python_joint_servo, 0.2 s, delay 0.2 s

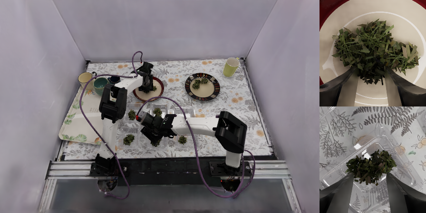R joints 69 106 73 -30 8 15, 162 73 57, 29 36 -89, 79 -61 1, 47. L joints -21 131 101 -32 -10 -18, 495 134 23, 50 -1 -86, 0 -100 1, 35. Camera -183 28 944, 51 2 -86, 0 -100 -2
right.servo_j([1.202, 1.851, 1.279, -0.527, 0.131, 0.261])
right.gripper.move(0.047)
left.servo_j([-0.373, 2.287, 1.769, -0.552, -0.178, -0.321])
left.gripper.move(0.035)

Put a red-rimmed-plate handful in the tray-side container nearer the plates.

right.servo_j([1.065, 1.757, 1.428, -0.763, 0.102, 0.198])
right.gripper.move(0.046)
left.servo_j([-0.383, 2.131, 1.751, -0.571, -0.178, -0.319])
left.gripper.move(0.031)
